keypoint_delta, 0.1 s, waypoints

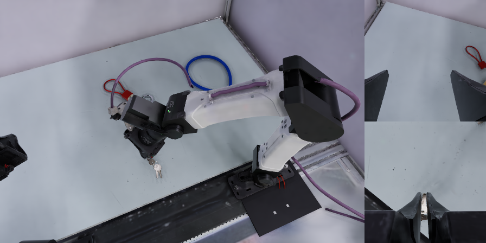R -121 623 266, -54 83 10, 48 21 85, 6. L -413 439 198, -48 15 86, 84 -18 51, 86. Camera 700, -1 86 51, 100 1 0

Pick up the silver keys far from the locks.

R497485516466466529464470512 L500500500
